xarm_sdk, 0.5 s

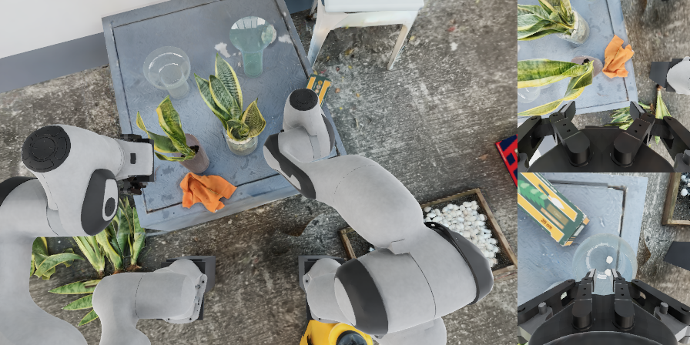R 472 -146 482, 2 -3 -100, -94 -35 -1, 24. L 325 278 721, 20 2 -98, -98 -1 -20, 85. Camera 127 -37 1394, 26 2 -97, -1 -100 -2
right.set_servo_cartesian([471.8, -145.9, 481.7, -179.5, -1.9, -69.6])
right.set_gripper_position(242)
left.set_servo_cartesian([325.3, 277.7, 720.5, -168.3, 1.1, -89.1])
left.set_gripper_position(849)

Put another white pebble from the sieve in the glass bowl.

right.set_servo_cartesian([424.8, -255.3, 465.5, -179.9, 0.1, -68.0])
